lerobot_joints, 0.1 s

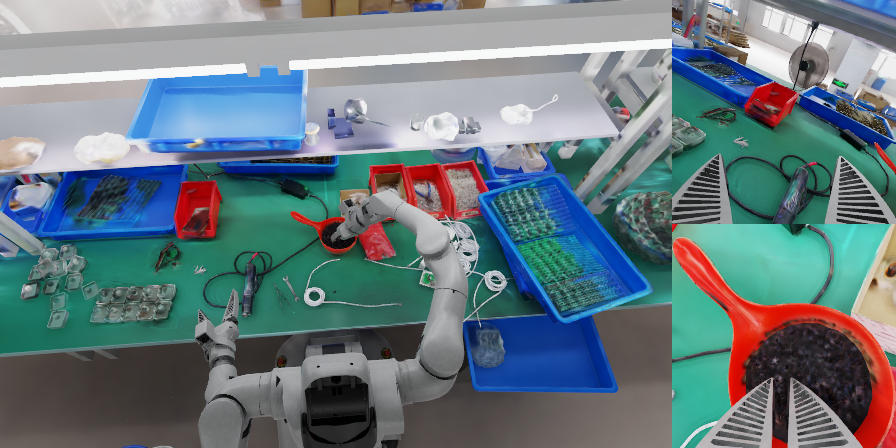R joints 21 -23 -118 -57 120 -46 4, 644 -46 79, 21 40 -89, 42 -86 -28, 14. L joints 145 2 -20 -162 -43 15 16, 346 362 231, 91 22 -36, 34 -89 30, 119. Camera -148 -3 1407, 54 -3 -84, -8 -100 -2
{"right_j1.pos": 21.2, "right_j2.pos": -23.5, "right_j3.pos": -118.0, "right_j4.pos": -57.0, "right_j5.pos": 120.2, "right_j6.pos": -45.9, "right_j7.pos": 4.5, "right_grip.pos": 12, "left_j1.pos": 144.6, "left_j2.pos": 2.2, "left_j3.pos": -20.3, "left_j4.pos": -162.4, "left_j5.pos": -43.4, "left_j6.pos": 14.8, "left_j7.pos": 16.5, "left_grip.pos": 99}

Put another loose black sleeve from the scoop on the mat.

{"right_j1.pos": 20.6, "right_j2.pos": -22.9, "right_j3.pos": -118.1, "right_j4.pos": -56.2, "right_j5.pos": 119.9, "right_j6.pos": -45.6, "right_j7.pos": 4.8, "right_grip.pos": 13, "left_j1.pos": 144.6, "left_j2.pos": 2.2, "left_j3.pos": -20.3, "left_j4.pos": -162.4, "left_j5.pos": -43.4, "left_j6.pos": 14.8, "left_j7.pos": 16.5, "left_grip.pos": 99}
